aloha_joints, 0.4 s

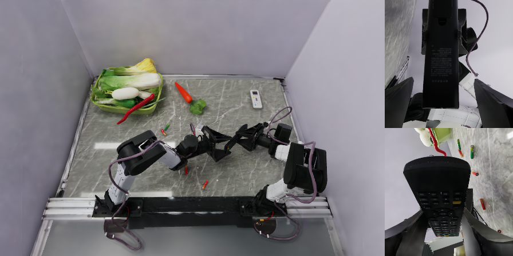R joints -17 88 26 23 -66 68, 293 -217 114, 55 80 -25, -32 -7 -94, 48. L joints -55 119 49 65 12 -108, 241 -157 130, 39 -92 -7, 32 6 94, 87. Camera -181 20 953, 52 -3 -85, -1 -100 2
[-0.968, 2.080, 0.856, 1.138, 0.204, -1.877, 0.97, -0.291, 1.535, 0.450, 0.405, -1.160, 1.180, 0.53]

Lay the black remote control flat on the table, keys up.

[-0.966, 2.080, 0.857, 1.125, 0.214, -1.878, 1.00, -0.291, 1.535, 0.450, 0.405, -1.160, 1.178, 0.05]
